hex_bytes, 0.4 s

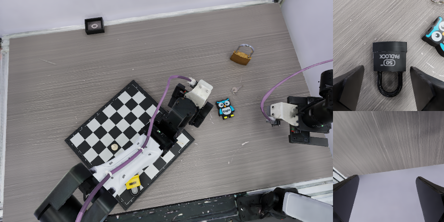R 437 661 133, 7 100 -1, 10 1 99, 86. L 90 707 223, 49 51 70, 82 1 -58, 68. Camera 755, 0 96 27, 100 0 0

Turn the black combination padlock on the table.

80080080080080080000A7EC82968F63A671A7A3A0
